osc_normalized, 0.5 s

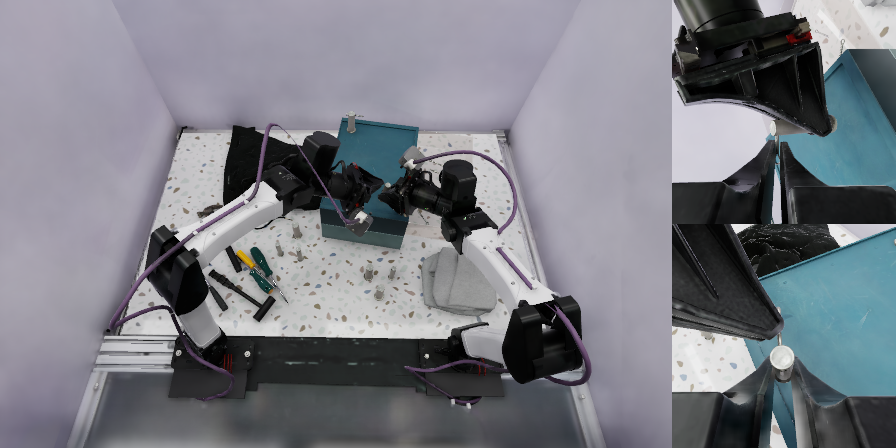R 333 -111 237, 54 81 -25, 83 -56 -3, 13. L 324 -94 281, 9 -90 -43, -31 38 -87, 2. Camera -184 -15 979, 50 2 -87, 2 -100 -1

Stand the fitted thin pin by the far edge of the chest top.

[0.000, 0.000, 0.000, 0.000, 0.000, 0.000, 1.00, 0.002, 0.002, -0.001, 0.000, 0.000, 0.000, 1.00]
